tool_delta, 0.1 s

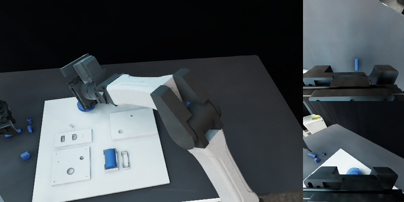R -220 648 553, -58 60 54, 68 0 73, 30. L -433 654 453, -7 100 -1, -46 -2 89, 44. Camera 707, 0 76 65, 100 0 0

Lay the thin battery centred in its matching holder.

R505490499503500497471 L516515491493506498500
